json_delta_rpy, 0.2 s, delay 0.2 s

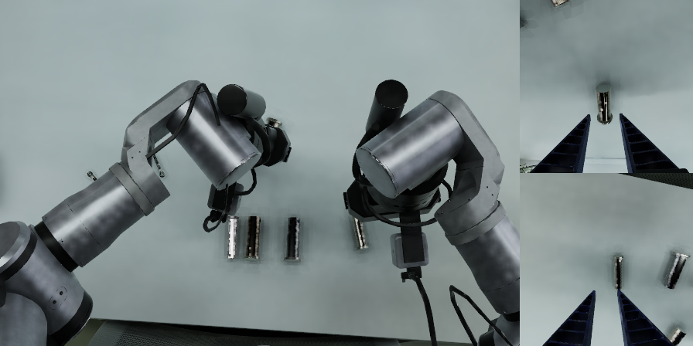R 359 -146 79, -15 -4 -99, -20 98 0, 31. L 474 32 46, 23 -20 -95, 31 94 -12, 40. Camera 141 14 1122, 25 2 -97, 6 -100 0

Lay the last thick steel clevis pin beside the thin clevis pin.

{"left": {"position": {"x": 0.0, "y": -0.5, "z": -0.1}}}
